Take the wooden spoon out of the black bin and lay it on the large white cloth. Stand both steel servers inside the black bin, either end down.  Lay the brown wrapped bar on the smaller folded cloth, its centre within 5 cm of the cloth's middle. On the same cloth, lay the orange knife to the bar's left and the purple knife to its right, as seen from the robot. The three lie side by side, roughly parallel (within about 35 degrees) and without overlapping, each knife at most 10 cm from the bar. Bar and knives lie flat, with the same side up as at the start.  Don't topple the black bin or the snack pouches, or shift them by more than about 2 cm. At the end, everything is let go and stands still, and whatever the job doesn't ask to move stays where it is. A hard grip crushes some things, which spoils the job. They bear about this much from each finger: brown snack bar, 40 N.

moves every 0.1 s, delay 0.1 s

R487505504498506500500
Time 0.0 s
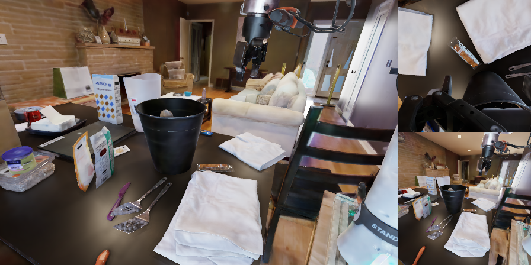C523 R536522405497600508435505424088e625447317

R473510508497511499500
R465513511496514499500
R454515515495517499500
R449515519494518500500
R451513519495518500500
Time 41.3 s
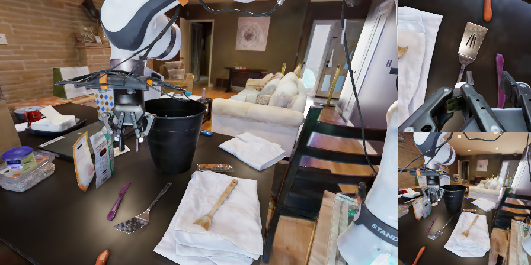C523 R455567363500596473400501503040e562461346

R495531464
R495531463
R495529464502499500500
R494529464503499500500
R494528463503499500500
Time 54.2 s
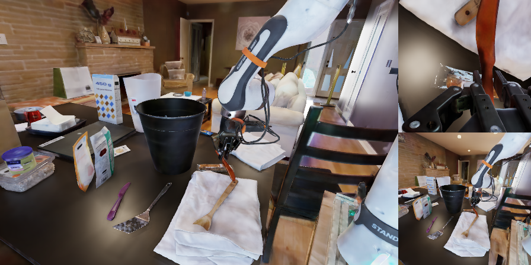C523 R528600421490599494407489464023e585453358

R519506550497491496490
R520506551497490496490
R519506550497490496490
R519506551497490495490
R520506551497490495490
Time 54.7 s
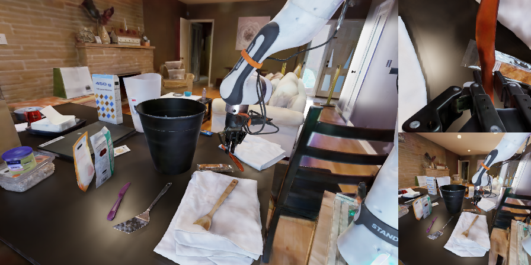C523 R538602436496600491410492456023e584458366

R519506551497490495490
R519507552496490495490
R520507552496489494490
R519508552496489494490
R519511551496489494490
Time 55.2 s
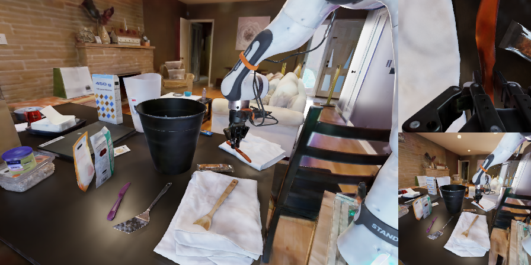C523 R546603451504599487414497448023e582464374

R517513548497490495490
R514514544497490496490
R511513538497491496490
R506509529497493497490
R503510523498494498490
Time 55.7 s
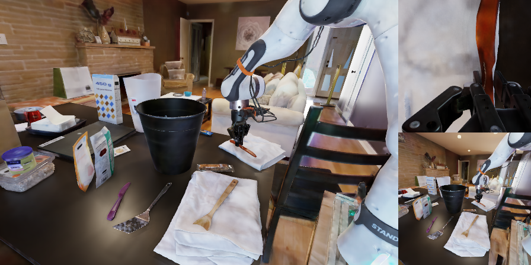C523 R553607463510598485419499442023e581471383

R502510519499495499490
R502511516499495499490
R503510515499496499490
R502509514499496499490
R501506513499496499490
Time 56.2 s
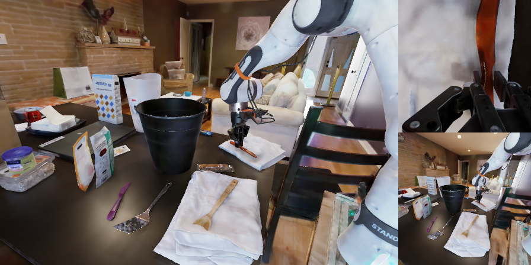C523 R554611467512598484420500440023e580475386

R500506511499496499490
R500507510499496500490
R500507509499497500490
R500505508499497500490e492509504
R499503508500497500490
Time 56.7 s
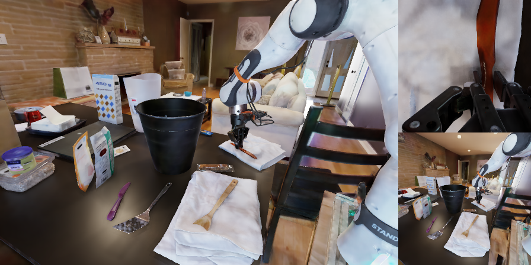C523 R555614467513598483420500440023e579477388

R498501508500497500490
R495500507
R494500507
R495500507
R495500505
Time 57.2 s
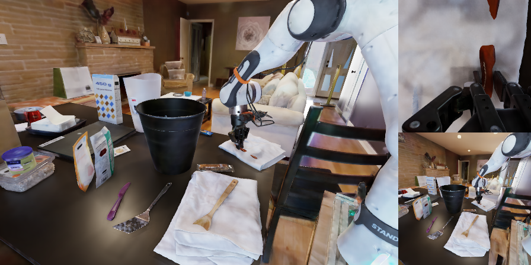C523 R555614469514598484421501438023e578478388

R496500503
R498500501
hold
hold
hold
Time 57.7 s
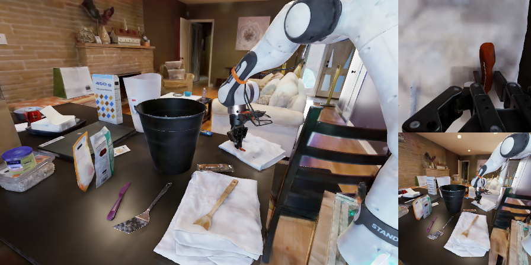C523 R554614470513598484422500437023e577479388

hold
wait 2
R500500499500500500517
R500500499500500500517
R500500499500500500517
R500500499500500500510
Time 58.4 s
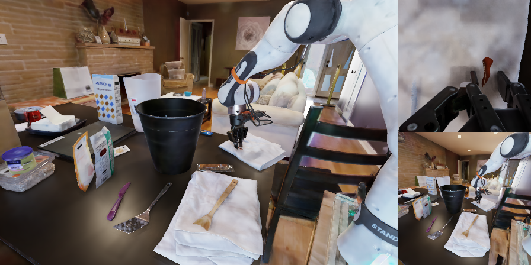C523 R554614470513598484422500437039e577479388

hold
hold
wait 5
R498487496499507501500
R495474493498513501500
R493473489497521502500
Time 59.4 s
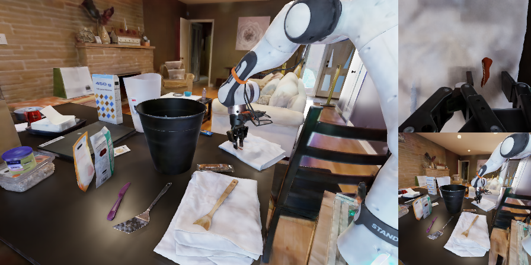C523 R554613469512598482420499440040e577478388

R492474487497525502500
R493483485497527502500
R495491483497528501500
R497498481497529501500
R497500479496529501500
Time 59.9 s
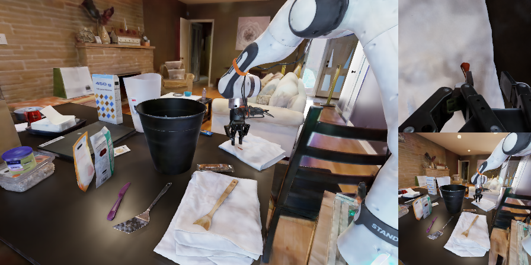C523 R550608465503597476406495467040e578476386

R497500479496530501500
R497498479497530501500
R497497480497530501500
R497495480497529501500
R497494481498529501500
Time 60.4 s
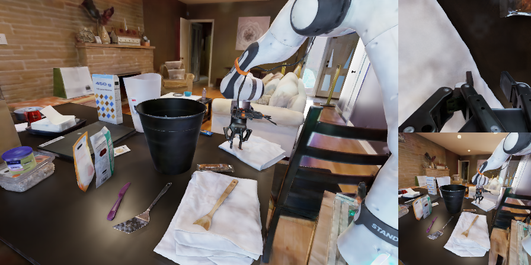C523 R547610458492595470400492501040e579474385

R497493482499530501500
R497491482499530500507
R497489482498530500507
R497487482498530500508
R496486482499530500500
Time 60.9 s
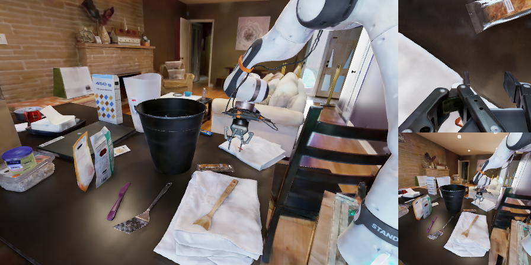C523 R544608452480593469407492535048e581470382

R496486481499530500507
R496486480499530500500
R496487479498530500506
R497488480498530500500
R497489480498530500500
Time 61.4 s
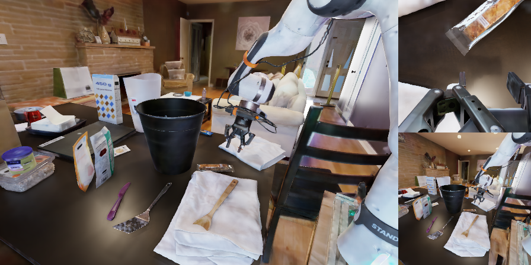C523 R541605446469591474424493565058e583465377

R497490480498530500500
R497491480498530500500
R497492479498530500500
R497492479498530500500
R498492479497530500500
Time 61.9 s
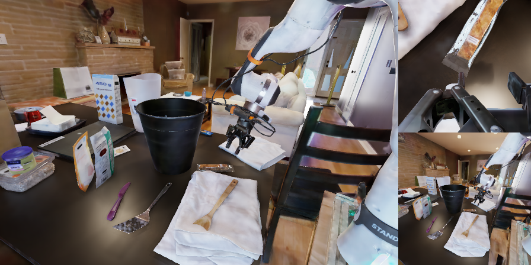C523 R539604440459590482451495587058e585461371

R499492480497528500500
R501492482498525500500
R502492485499522500500
R502492487499520500500
R503492488499519500500
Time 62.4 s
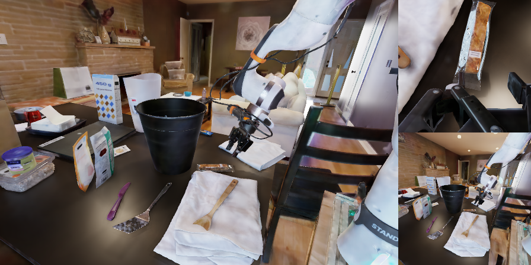C523 R537603435454588490477498597058e586457367

R503492488498518500500
R503492489499516499500
R503493492499512499500
R503493495500508499500
R504494497501506499500
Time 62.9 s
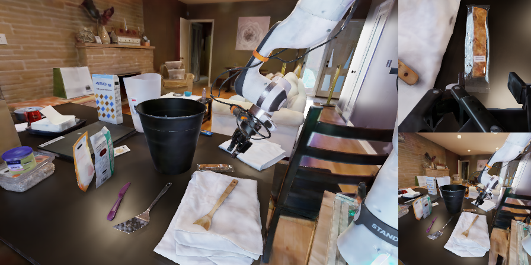C523 R537602432452587495491501600058e587455364

R504495499501505499500
R504496499501504498500
R504496499501503498500
R503496498501503499500
R502497498
